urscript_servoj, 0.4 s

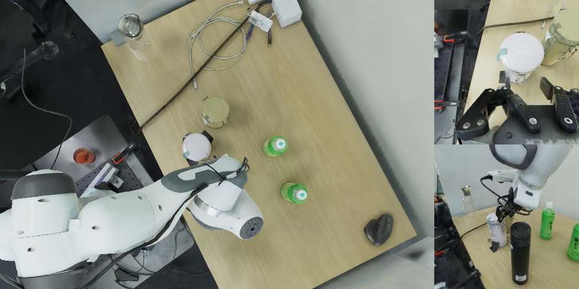R joints -4 4 -25 -142 39 121 33, 389 -86 185, 0 59 -81, 100 -2 -1, 56. Camera 399 -127 1361, 4 6 -100, 81 -58 0
servoj([-0.0640, 0.0634, -0.4365, -2.4835, 0.6748, 2.1042, 0.5807])
rq_move(93)

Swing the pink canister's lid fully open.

servoj([-0.0471, 0.0623, -0.4221, -2.5193, 0.6923, 2.1665, 0.5739])
rq_move(92)
